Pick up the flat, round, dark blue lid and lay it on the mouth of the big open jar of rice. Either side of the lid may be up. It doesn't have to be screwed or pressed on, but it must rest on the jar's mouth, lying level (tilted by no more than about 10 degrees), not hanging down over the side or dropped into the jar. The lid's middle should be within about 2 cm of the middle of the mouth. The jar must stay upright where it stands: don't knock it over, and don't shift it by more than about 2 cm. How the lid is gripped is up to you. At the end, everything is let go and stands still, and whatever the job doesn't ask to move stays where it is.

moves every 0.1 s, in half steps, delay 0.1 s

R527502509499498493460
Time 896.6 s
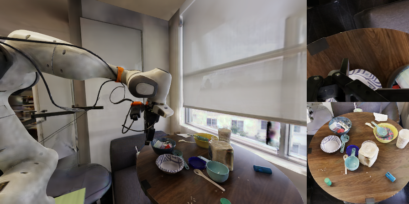C505 R488561385475594524489473596088e394483325

R554504518496496485460
R580506528495494478460
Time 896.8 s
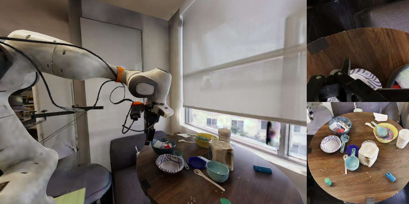C505 R489561386476594524489472596080e394483325

R597506535494490472460
R602506537492490471468
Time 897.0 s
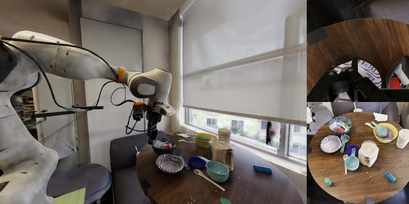C505 R494561387482595524487474596059e396483326

R607506537492490471477
R607506537492490471487
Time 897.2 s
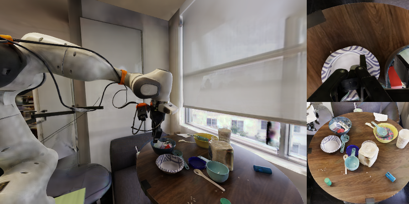C505 R501562390488597522484476596039e399483328

R606504535492488471500
R606504535492488471500
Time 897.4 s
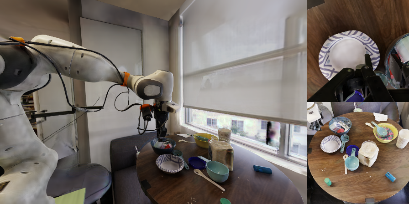C505 R508563392495598520481479596031e402483330

R607506535492488471500
R607506537492488471500
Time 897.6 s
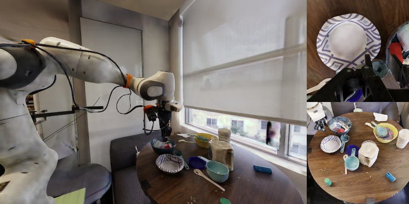C505 R517563395503598518477483596031e407483332

R606512539492490471500
R604518538492490471500
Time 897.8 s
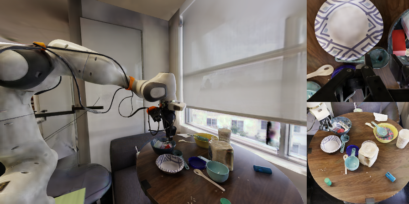C505 R522564397508598517474485596031e409483334

R602522537494490472500
R600530536494490472500
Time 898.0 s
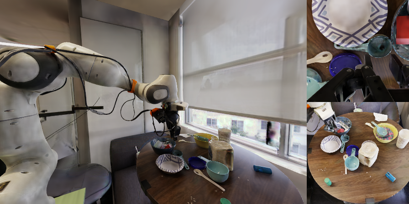C505 R529565399514598516472489595031e413484336

R597536535494490472500
R590540534493490474500
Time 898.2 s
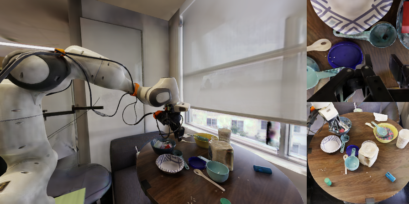C505 R537569402522596515468493595031e418485338

R567530527494492481500
R556530523495494487500
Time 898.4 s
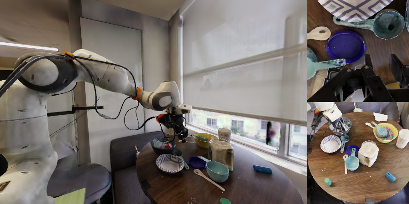C505 R543572404527595514466496594031e421486340

R546524520496498489500
R541522516498498490500
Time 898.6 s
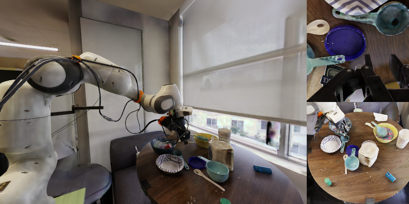C505 R545574405528595514465497594031e423487341

R537520516497500492500
R533518514498500495500
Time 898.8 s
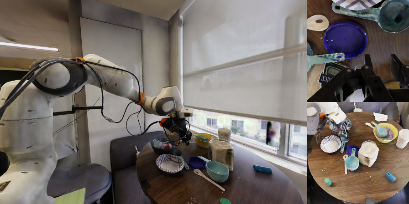C505 R548577406530594514464498593031e425488342

R530516512
R528512512
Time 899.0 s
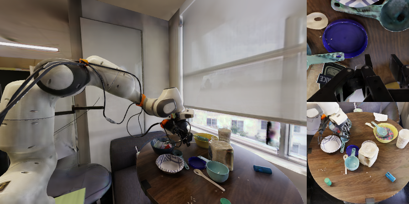C505 R549578406531594513464499593031e426488343

R526510511498500495500
R526510511498500495500
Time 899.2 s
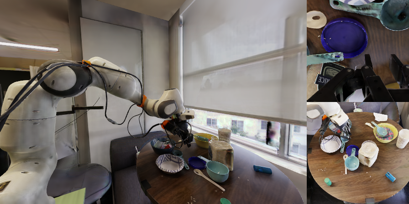C505 R550579407531594513464499593031e428489343

R524510510498500495500
R521506508
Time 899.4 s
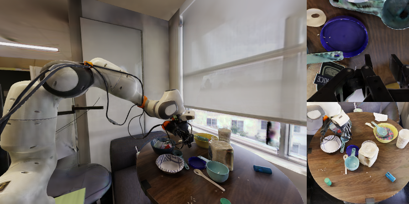C505 R551580407531594513463499593031e429489344

R517502506
R513498504
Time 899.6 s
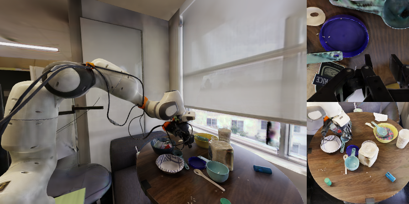C505 R551581407531594513463499593031e430490344

R512496504
R509496504
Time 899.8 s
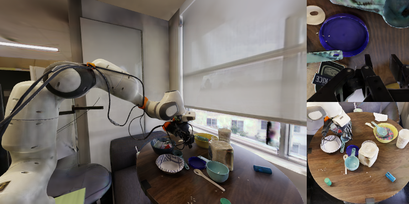C505 R552581407532594513463500593031e430490344

R505498503
hold
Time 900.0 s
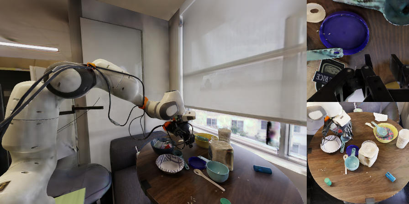C505 R553580408533594513464500593031e430490345

hold
hold
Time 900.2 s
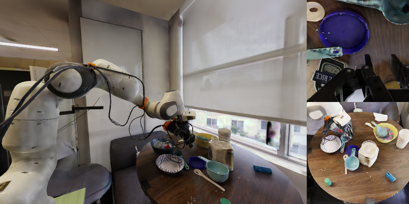C505 R553580408533594513464500593031e430490345

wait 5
R504520497500500500492
R506538492500500500492
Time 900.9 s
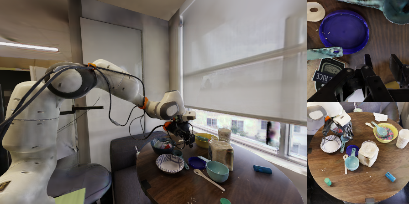C505 R553581408533594513464500593030e430490345

R510568489500500500494
R510590489
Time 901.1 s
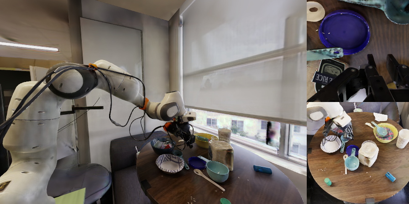C505 R554584408533593513464500593023e432491346

R505582489
R502572492
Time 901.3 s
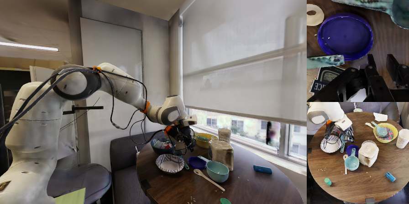C505 R555591407533594512464500593023e434492347

R498560495
R496542494
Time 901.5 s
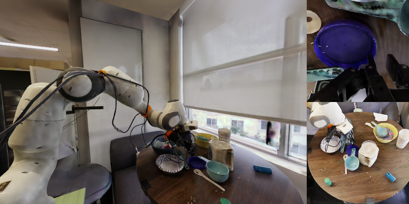C505 R556596407533594512464500593023e437494348

R494530495
R493518492
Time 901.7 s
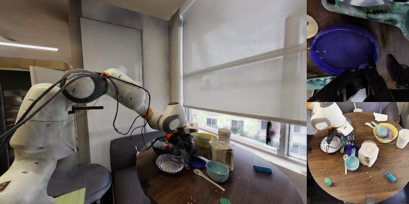C505 R556598407533594512464500593023e438494348

R493510492
R493506492500500500476
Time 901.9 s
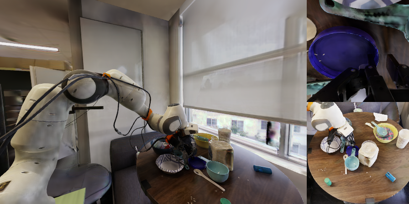C505 R556599407533594512464500593023e438495348

R492504494500500500476
R490504493500500500479
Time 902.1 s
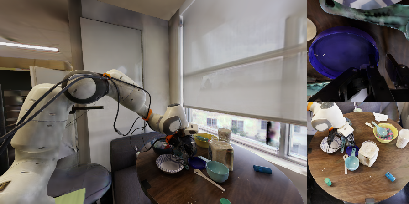C505 R556599407533594512464500593015e438495348

R490504493500500500490
R490504493
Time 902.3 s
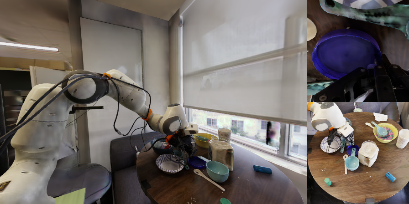C505 R556599407533594512464500593004e438495348

R490504493
R490504493
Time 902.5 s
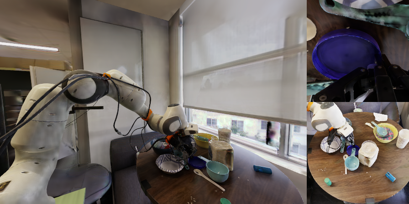C505 R556599407533593513464500593004e438495348

R490504493
R490504493
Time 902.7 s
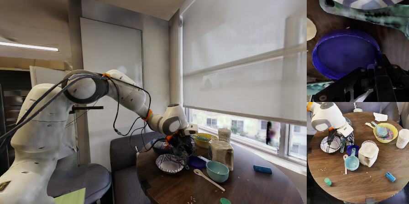C505 R556599407534593513464500593004e438495348

R490504493
R492504494
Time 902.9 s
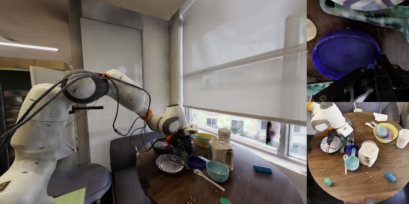C505 R556599407534593513464500593004e438494348

R494496504
R497488514
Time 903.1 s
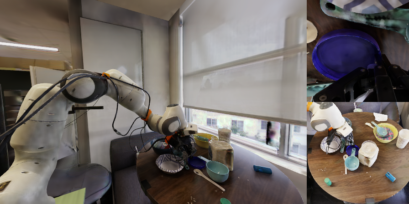C505 R555599407534593513464500593004e438494348

R499486533
R501484552
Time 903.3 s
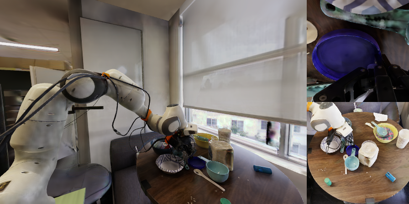C505 R555599407534593513464500593004e437494348

R502482577
R509482594
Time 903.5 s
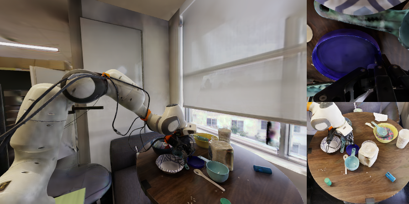C505 R554599409534593513464500593004e437494349

R520470604
R529462608
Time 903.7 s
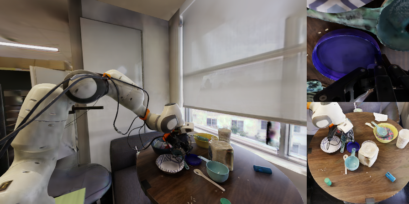C505 R553598416533593513464500593004e437495351

R533466581
R537436556
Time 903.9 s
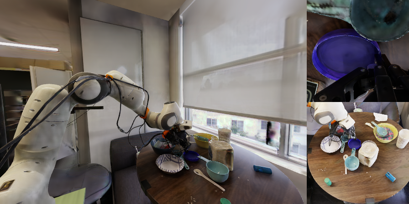C505 R553596421533593513464500593004e438496352

R538408532
R539372520
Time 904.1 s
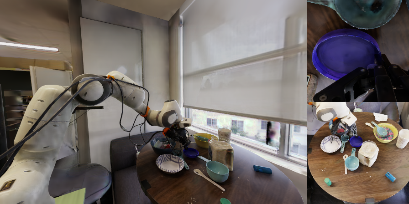C505 R554593424533593513464500593004e439496353

R537348516
R533334510
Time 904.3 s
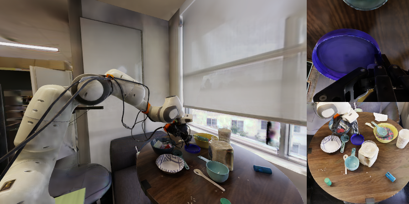C505 R557583425534593512465501594004e438496353

R528330507
R546342498
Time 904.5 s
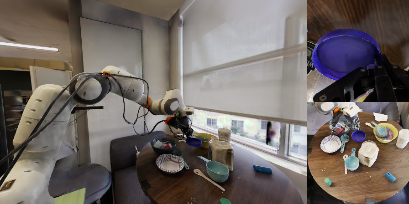C505 R559574425535593511466501594004e437495353

R563354491503494504496
R572398489503494504496
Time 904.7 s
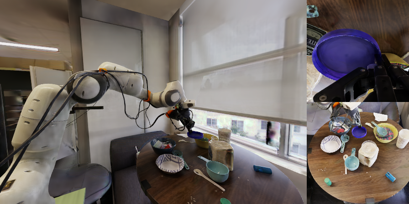C505 R561563423535593510467502594004e437495352

R572440493503494504496
R567476504503492504496
